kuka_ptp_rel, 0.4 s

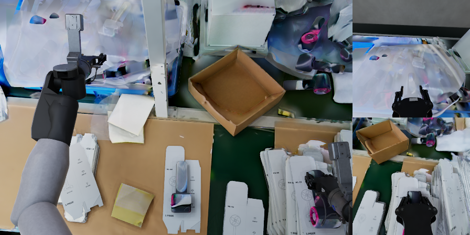R joints -1 66 -22 -121 85 43 -35, 405 -260 54, 55 12 -83, 22 -98 0, 30. L joints -43 42 29 -59 -57 44 11, 654 472 93, 71 13 -69, 18 -98 0, 55. Camera 97 93 1052, 38 7 -92, 18 -98 0

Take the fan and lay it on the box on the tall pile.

R: PTP_REL {A1 0.14, A2 -0.22, A3 -0.18, A4 0.07, A5 0.03, A6 0.33, A7 -0.27}
R: GRIP(55.4)
L: PTP_REL {A1 -0.12, A2 -0.19, A3 0.08, A4 0.09, A5 0.06, A6 -0.03, A7 -0.05}
L: GRIP(55.8)
